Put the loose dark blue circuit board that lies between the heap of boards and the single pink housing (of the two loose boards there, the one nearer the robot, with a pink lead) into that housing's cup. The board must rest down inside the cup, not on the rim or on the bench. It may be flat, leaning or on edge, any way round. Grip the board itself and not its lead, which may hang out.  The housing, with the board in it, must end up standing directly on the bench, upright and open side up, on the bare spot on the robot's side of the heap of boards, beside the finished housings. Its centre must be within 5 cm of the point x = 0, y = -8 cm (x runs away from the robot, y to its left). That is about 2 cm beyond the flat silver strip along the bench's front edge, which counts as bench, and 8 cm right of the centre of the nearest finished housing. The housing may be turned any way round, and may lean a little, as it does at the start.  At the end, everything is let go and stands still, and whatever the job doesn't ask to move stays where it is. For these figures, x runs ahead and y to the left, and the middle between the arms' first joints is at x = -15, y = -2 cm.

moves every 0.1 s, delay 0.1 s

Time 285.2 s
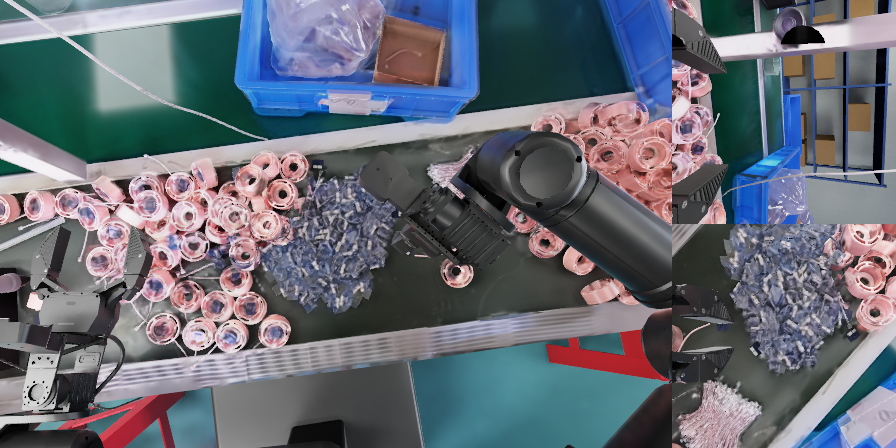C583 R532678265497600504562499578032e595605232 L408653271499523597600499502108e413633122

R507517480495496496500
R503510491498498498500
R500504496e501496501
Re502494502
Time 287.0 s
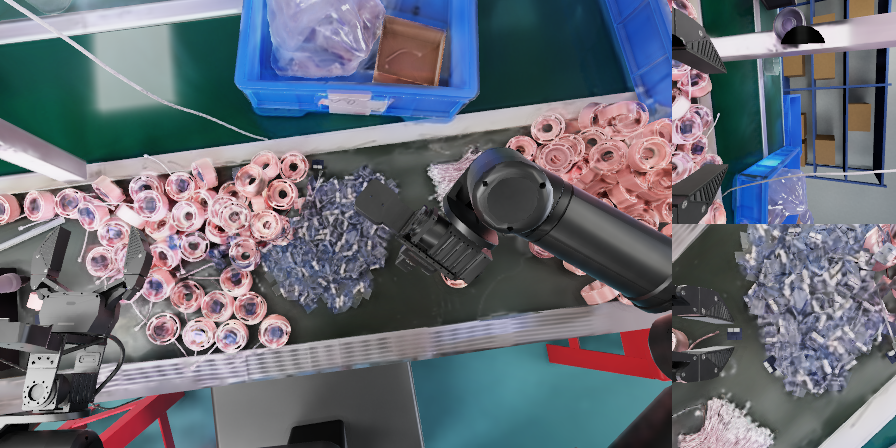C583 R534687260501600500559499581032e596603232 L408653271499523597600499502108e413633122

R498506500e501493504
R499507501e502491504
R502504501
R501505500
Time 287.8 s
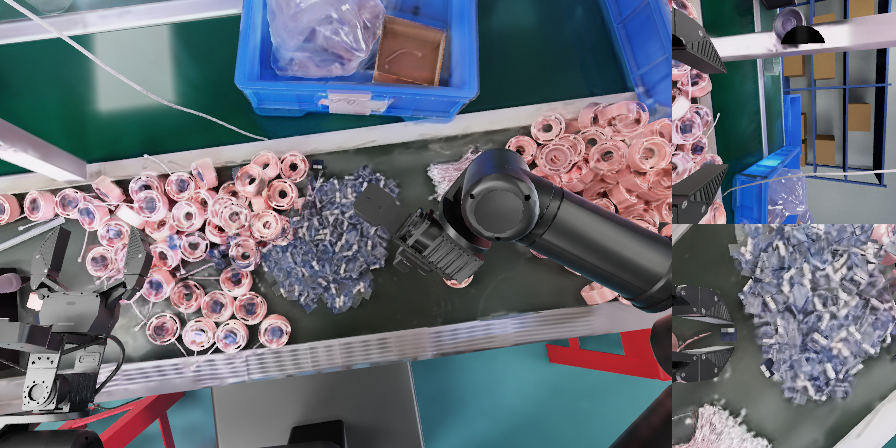C583 R533691260500600500559500580032e596603233 L408653271499523597600499502108e413633122

R502502501
R501503501
R500504500
R500504499
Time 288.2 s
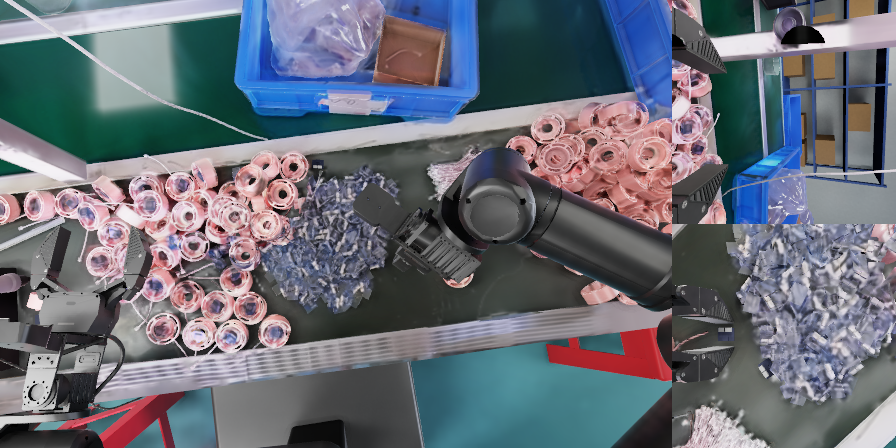C583 R534692260500600501559499581032e596601234 L408653271499523597600499502108e413633122

R500500500
hold
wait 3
R500500500500500500492
R500499500500500500492
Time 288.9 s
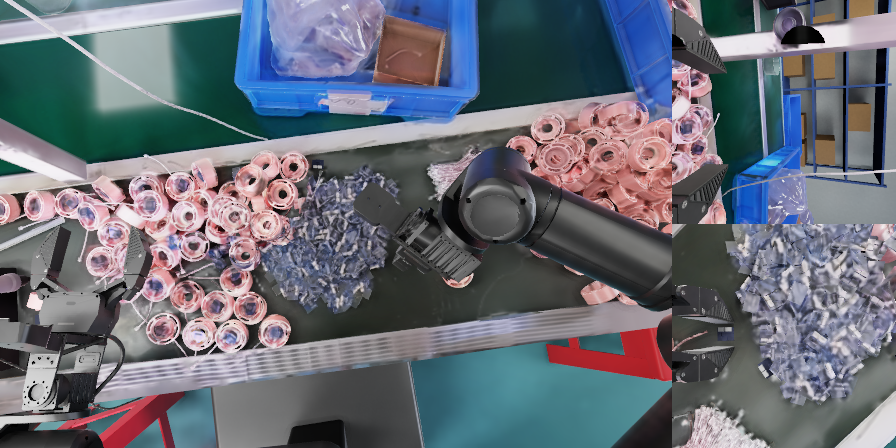C583 R533692260500600500559500580030e596601234 L408653271499523597600499502108e413633122

R500500500500500500478
R500500500500500500481
R500500500500500500487
R500500499500500500492
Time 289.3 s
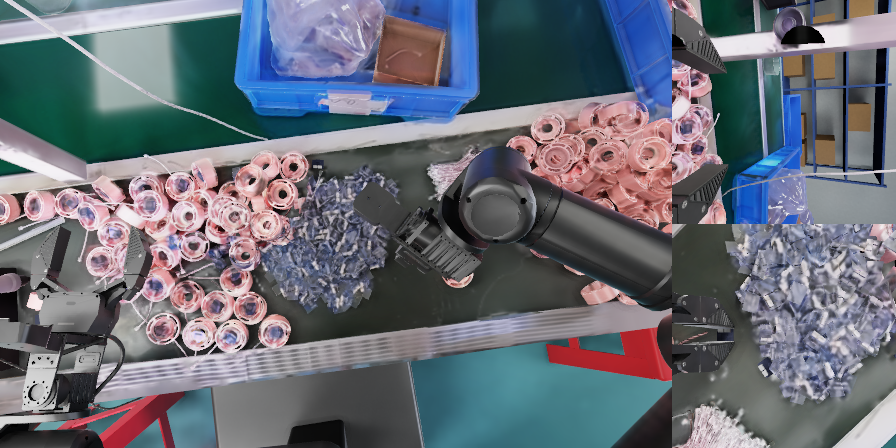C583 R533692261500600501559499580017e596600234 L408653271499523597600499502108e413633122

R500500499500500500492
R500500499500500500492
R500483499
R501467499
R520468493506502495490
R538478483510504490490
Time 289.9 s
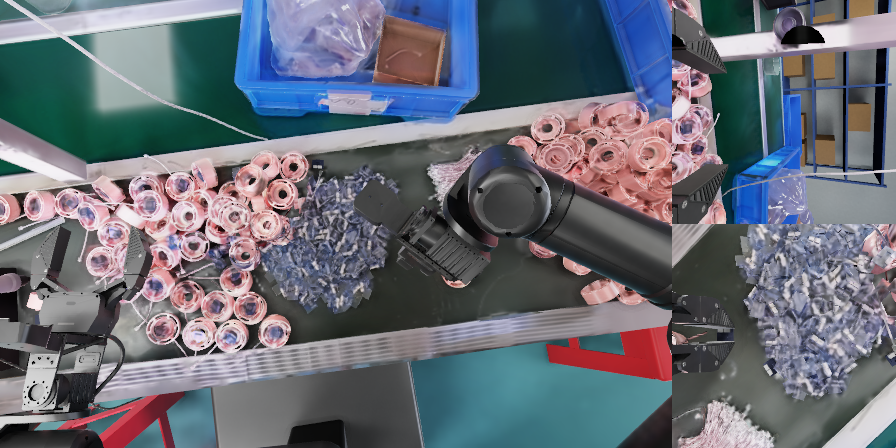C583 R536682260503600504561495579017e599596231 L408653271499523597600499502108e413633122

R544491472510505488490
R543498472511506487490
R531506476506504492490
R519511482501501497490
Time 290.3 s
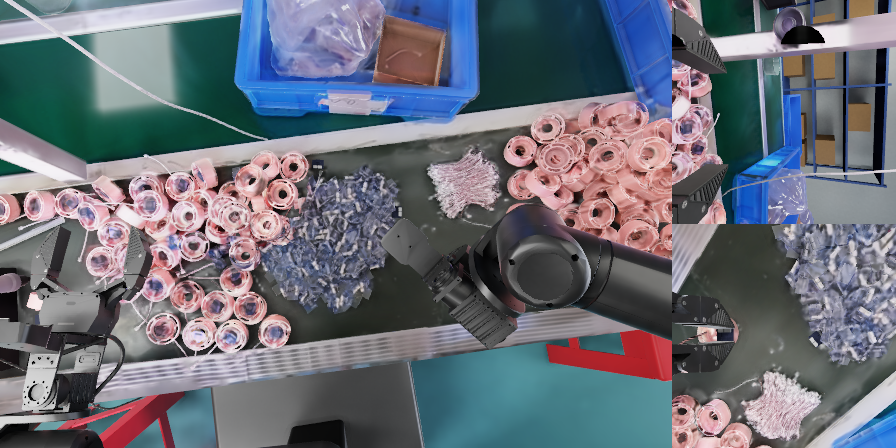C583 R553681251519597517564475573017e606589222 L408653271499523597600499502108e413633122

R509506493
R503501497
hold
hold
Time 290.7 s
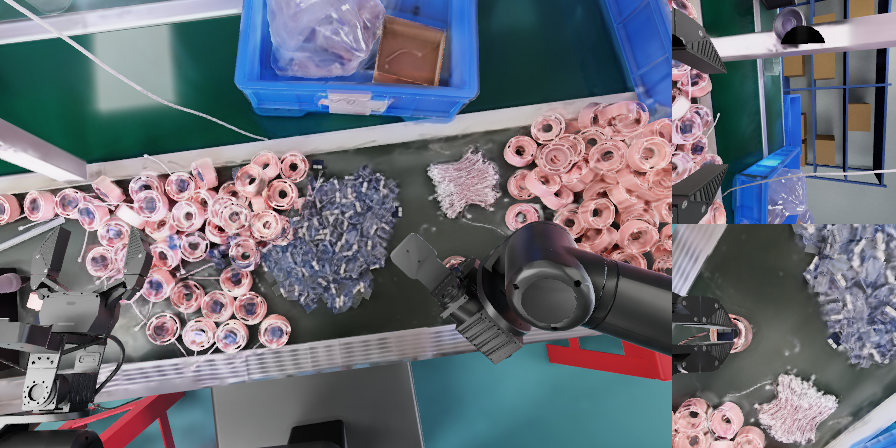C583 R555683249520597517564474573017e608587219 L408653271499523597600499502108e413633122

R500502500
R500505501
R500504500500500500540
R500501500500500500540
R499500500501500500540
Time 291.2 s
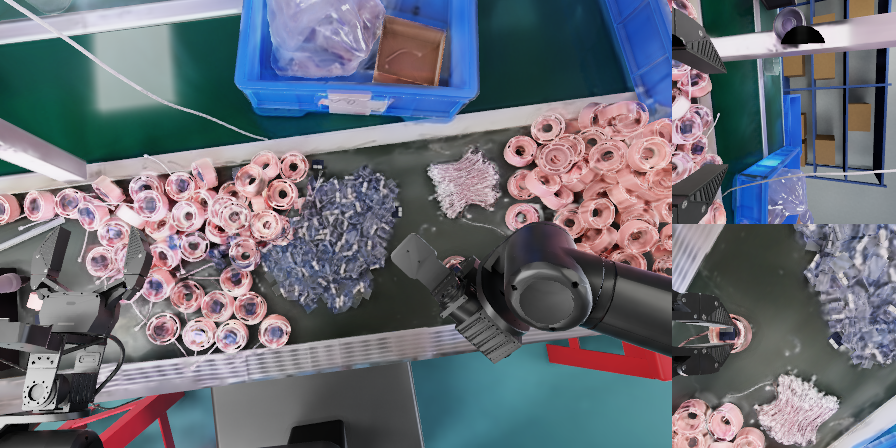C583 R555684249520596517563474573039e608587219 L408653271499523597600499502108e413633122

R499500500501500500531
R500500500500500500519
R501500501500500500511
hold
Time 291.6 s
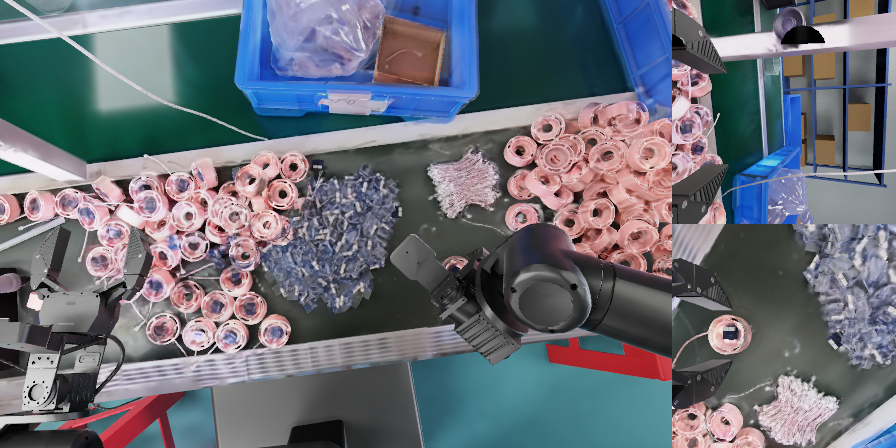C583 R555684249520596518564474573068e608587219 L408653271499523597600499502108e413633122

hold
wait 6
R501507500
R502513500499501501500
R502515498
